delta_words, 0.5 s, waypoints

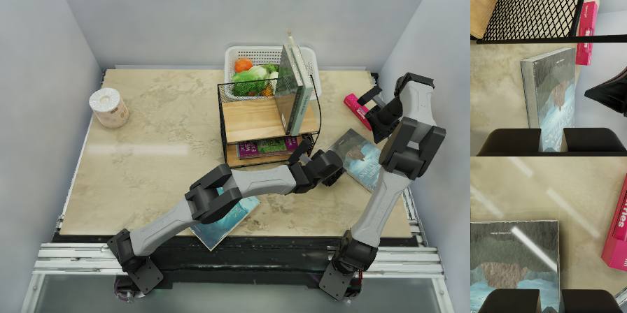R 495 877 548, -20 98 6, 75 12 65, 0. L 357 873 431, 62 53 58, 42 -85 32, 0. Camera 939, 0 87 49, 100 -1 0

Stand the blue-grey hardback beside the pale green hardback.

R right 23 down 32 away 16 tipaway 1 ccw 1 tipright 10 L right 0 tipaway 0
